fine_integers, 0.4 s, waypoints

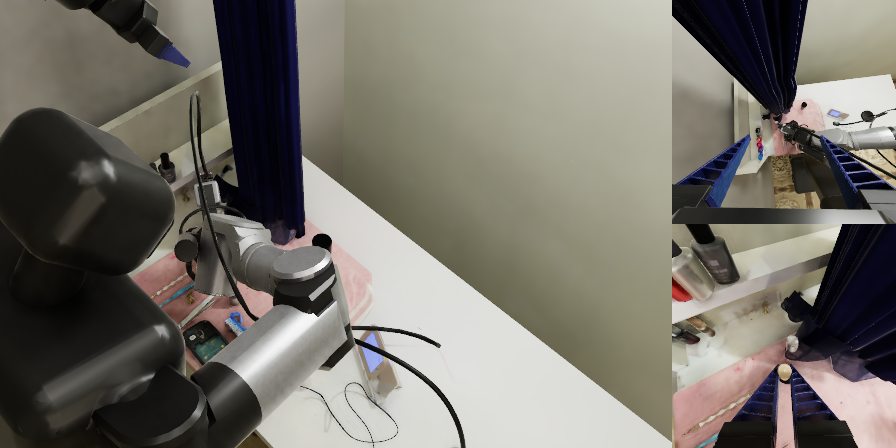R 384 245 60, 39 66 -64, 86 -50 1, 16. L 344 219 539, 58 -9 -81, -15 -99 0, 103. Camera -113 -574 1208, 45 45 -77, 71 -70 0
38402,24454,5982,-21846,-12627,-10229,1618,34425,21902,53890,29370,-2290,9575,10338

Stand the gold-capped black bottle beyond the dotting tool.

38345,24550,5943,-21841,-12579,-10226,3000,34425,21902,53890,29370,-2290,9575,10340
